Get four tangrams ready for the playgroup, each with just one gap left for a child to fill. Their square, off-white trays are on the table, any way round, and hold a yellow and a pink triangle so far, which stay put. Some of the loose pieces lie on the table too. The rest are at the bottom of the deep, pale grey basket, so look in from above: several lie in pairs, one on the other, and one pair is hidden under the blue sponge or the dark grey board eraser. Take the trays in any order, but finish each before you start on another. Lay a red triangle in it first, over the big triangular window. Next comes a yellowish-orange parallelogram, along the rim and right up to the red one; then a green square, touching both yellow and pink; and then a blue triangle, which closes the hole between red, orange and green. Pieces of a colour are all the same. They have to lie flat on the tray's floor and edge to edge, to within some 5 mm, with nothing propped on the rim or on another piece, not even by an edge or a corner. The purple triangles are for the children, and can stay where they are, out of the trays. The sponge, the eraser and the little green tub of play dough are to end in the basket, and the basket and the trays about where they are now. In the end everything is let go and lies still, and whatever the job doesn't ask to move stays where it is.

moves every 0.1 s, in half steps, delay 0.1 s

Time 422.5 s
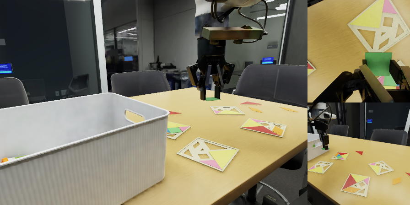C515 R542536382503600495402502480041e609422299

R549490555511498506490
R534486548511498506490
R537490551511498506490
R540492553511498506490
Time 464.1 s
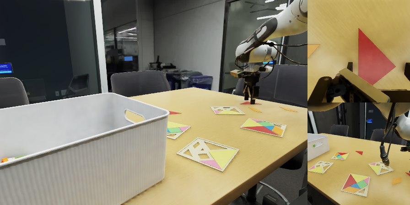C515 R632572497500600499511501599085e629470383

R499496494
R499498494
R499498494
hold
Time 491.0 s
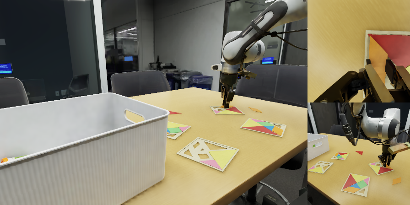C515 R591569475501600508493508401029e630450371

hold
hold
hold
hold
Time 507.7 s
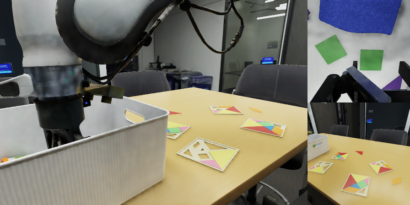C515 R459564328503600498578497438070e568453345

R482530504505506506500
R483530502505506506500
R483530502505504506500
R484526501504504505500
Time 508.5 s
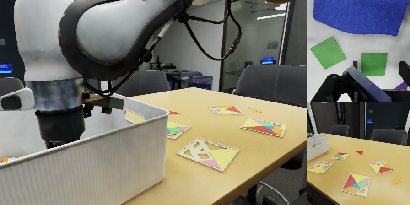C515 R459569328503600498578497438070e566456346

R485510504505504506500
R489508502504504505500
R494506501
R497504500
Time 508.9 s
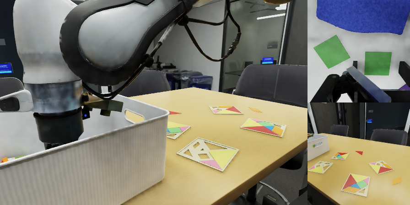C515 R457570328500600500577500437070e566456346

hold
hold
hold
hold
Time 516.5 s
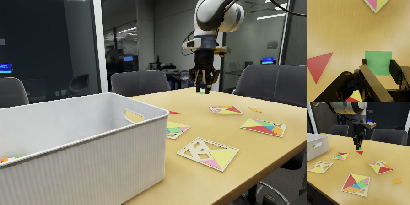C515 R552544440501600498564498424041e616432351

R539526565503496502490
R542530567503494502490
R551534571504494501490
R538528562504494501490
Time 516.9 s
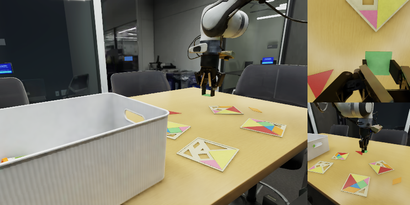C515 R560548447501600498564498423041e618435355

R540532563504496501490
R542534564504496501490
R551540569504496501490
R538532559504496501490
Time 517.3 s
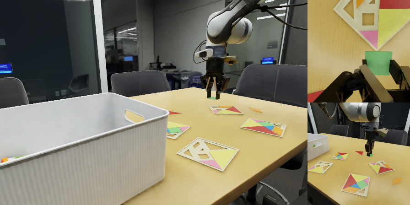C515 R568553454501600498563498422041e621438359

R536538555503494502490
R531540551504494501490
R528540549504494501490
R525536547504494501490
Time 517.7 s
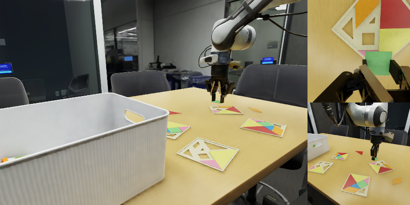C515 R575559459500600498562498422041e623442364

R520530543504494501490
R514522538504494501490
R506520532504494501490
R499518527506492499490
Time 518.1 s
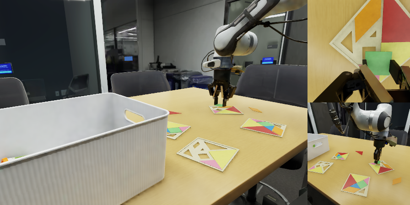C515 R579564462500600497562498422041e625445367

R497518523506492499490
R496518522506494499490
R497520520506494499490
R495518519506494499490
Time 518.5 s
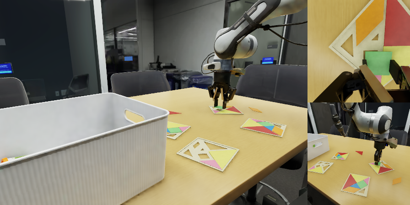C515 R579567463500600497563498422041e625446368

R495514519506494499490
R495508519506494499490
R495502519506494499490
R495500519506494499490
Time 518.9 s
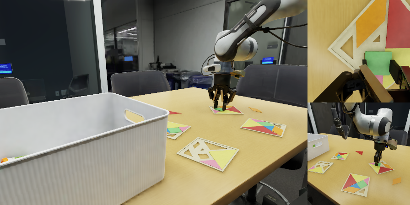C515 R579569463499600497563498422041e625448369

R495500519506494499490
R497500518506494499490
R496500515504496498490
R494500511
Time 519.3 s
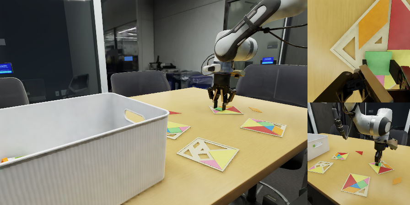C515 R579569464500600499564499423041e625448369

R495500506
R498500503
hold
hold
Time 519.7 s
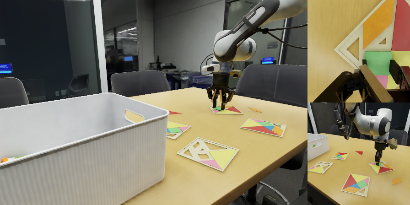C515 R578569465500600500565500424041e625448370

hold
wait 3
R500500497500500500514
R500500497500500500509
R500500497500500500509
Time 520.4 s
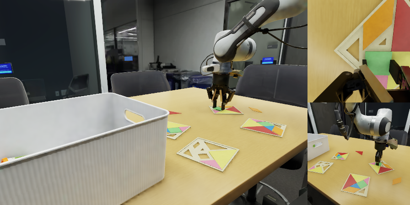C515 R579569465500600500565500424041e625448370

hold
R501500498500500500483
R501500498500500500483
R501500498500500500485
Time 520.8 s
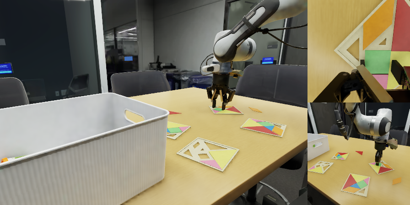C515 R579569465500600500565500424048e625448370

R501500498500500500495
R501486498500500500538
R501472498500500500538
R501442498500500500538
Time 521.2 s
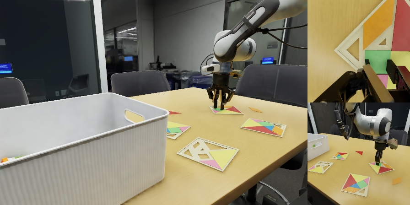C515 R579569465500600500565500424037e625448370

R500414497500500500531
R500422493497500500522
R500440487496500502514
R501466486496500502505
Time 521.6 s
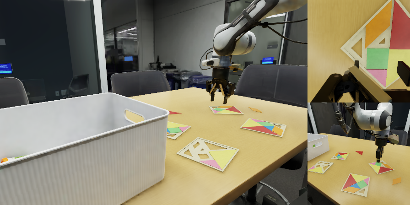C515 R578561467501600502565501424068e624446368

R502484484495500504500
R500492483495500504500
R500492483495500504500
R500492487
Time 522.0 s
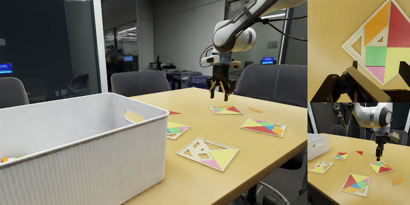C515 R579559467501600501565500424071e624445366

R500492490
R500494493
R502496494
R502498494
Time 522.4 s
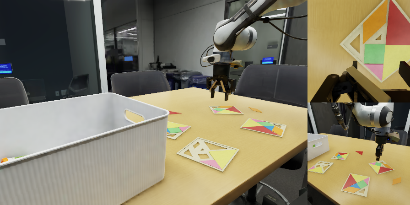C515 R578558466500600500565500424071e625444366

R501500496
hold
hold
hold
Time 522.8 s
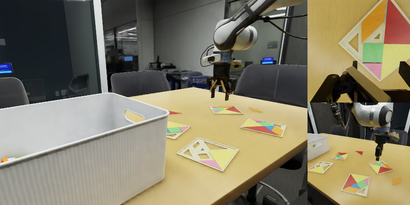C515 R579558465500600500565500424071e625444366

hold
hold
R482498481500488500514
R465494461500476500514
R448484443500468500512
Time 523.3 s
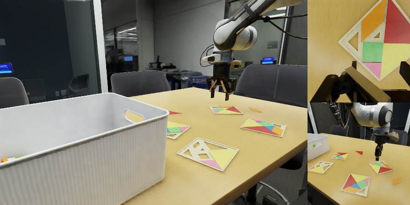C515 R578558464500600499567499426077e624443365

R441476432502468501500
R442468428503470500500
R461474448504478501500
R465472451504480501500
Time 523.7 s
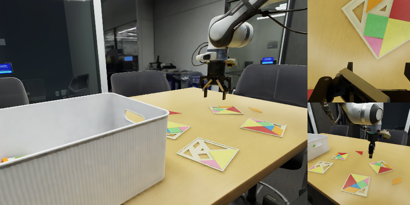C515 R568555454500600498578499437085e622440361

R463470449504478501500
R454466442503474502500
R463472457503480502500
R461466455504480501500
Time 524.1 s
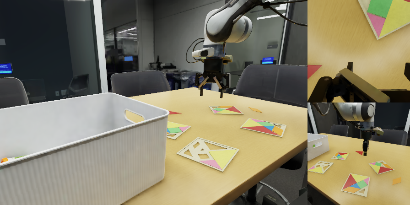C515 R561551446500600498584499446085e620435355

R459462454504478501500
R453458447503474502500
R466464459502480501500
R465462456503480500500
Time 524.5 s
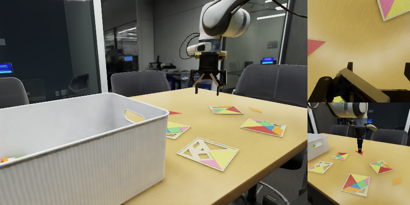C515 R555547439500600499589500455085e618432350

R463458452503478500500
R455452443501474498500
R467460457501480498500
R465456456501480498500
